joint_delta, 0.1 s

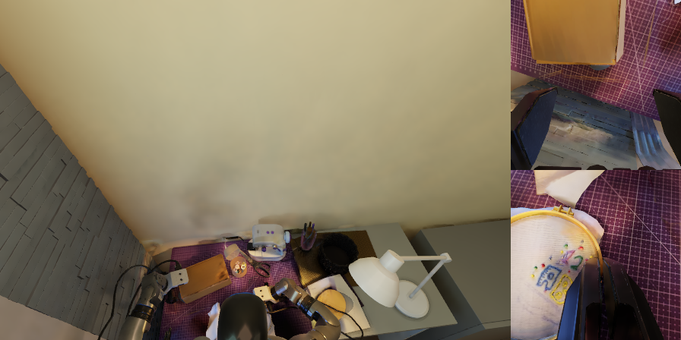R joints -38 -40 45 0 13 10 62, 200 -13 37, -21 73 -65, 96 27 -2, 3. L joints -88 108 -79 -12 -28 29 -65, 236 292 158, 18 -12 -98, -93 -35 -12, 72. Camera -88 -34 1122, 69 0 -72, -3 -100 -3

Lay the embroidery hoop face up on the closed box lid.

R495498495500504498504497 L500500500500500500500501
